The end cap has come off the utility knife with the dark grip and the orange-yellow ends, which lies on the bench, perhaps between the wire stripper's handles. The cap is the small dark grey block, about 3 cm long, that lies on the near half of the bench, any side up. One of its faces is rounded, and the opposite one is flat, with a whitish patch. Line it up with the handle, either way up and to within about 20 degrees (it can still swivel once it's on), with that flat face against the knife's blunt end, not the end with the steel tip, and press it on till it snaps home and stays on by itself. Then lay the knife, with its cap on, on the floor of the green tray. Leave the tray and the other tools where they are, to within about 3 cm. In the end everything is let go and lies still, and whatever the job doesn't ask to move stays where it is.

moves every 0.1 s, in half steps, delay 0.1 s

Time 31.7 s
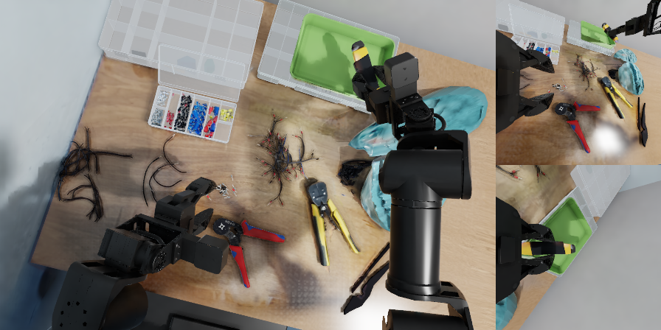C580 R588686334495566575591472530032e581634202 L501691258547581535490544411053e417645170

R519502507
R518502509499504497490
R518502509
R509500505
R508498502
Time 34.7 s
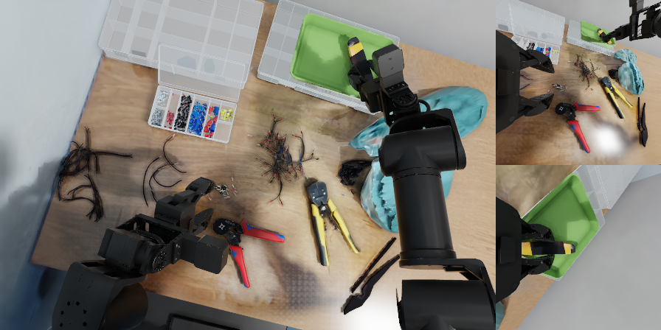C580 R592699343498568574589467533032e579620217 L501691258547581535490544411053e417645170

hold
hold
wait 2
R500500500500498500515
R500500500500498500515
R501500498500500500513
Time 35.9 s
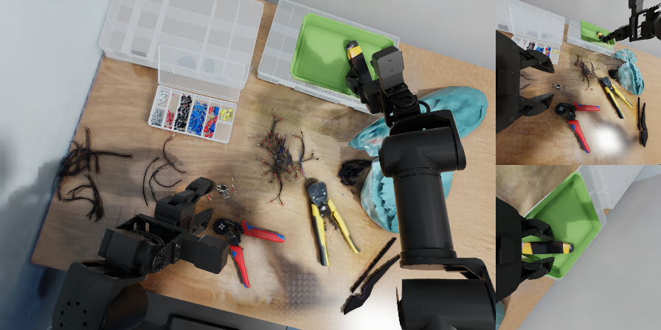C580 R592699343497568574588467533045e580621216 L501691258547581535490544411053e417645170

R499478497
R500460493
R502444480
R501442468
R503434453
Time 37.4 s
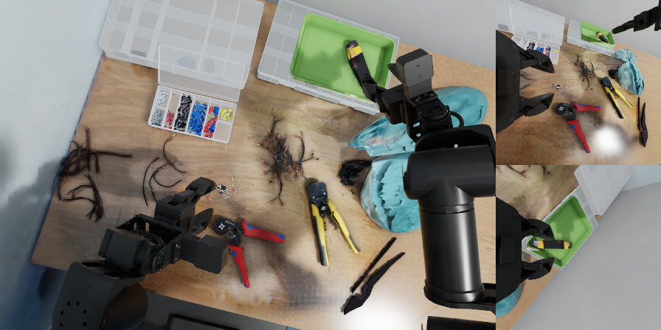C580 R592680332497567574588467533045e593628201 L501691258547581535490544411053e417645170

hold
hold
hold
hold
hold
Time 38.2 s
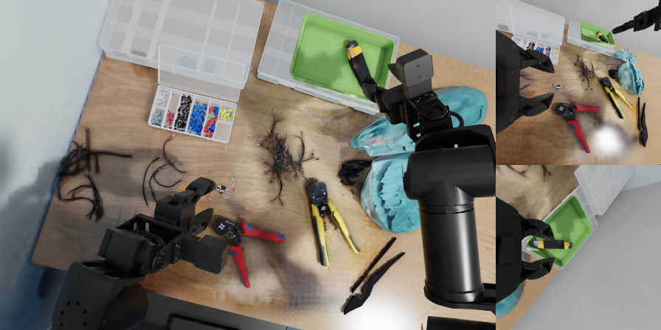C580 R592680332497567574588467533045e593628201 L501691258547581535490544411053e417645170

done
